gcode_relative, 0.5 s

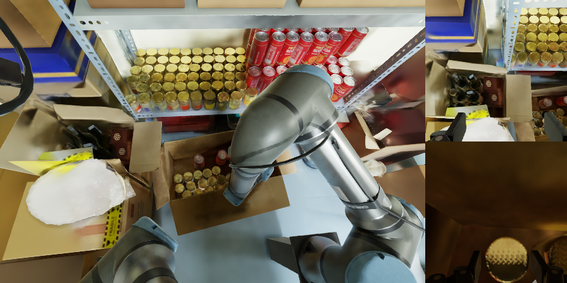R 448 -239 74, 14 -49 -86, -96 -26 0, 60. L 374 367 794, 49 2 -87, 2 -100 -1, 87. Camera 148 58 1026, 41 -8 -91, -9 -100 4

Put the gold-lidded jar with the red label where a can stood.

T1 G91 G1 X-0.3 Y0.5 Z4.1 A-0.2 B-0.2 C0.1 S30.0
T2 G91 G1 X0.0 Y0.0 Z0.0 A0.0 B0.0 C0.0 S87.2
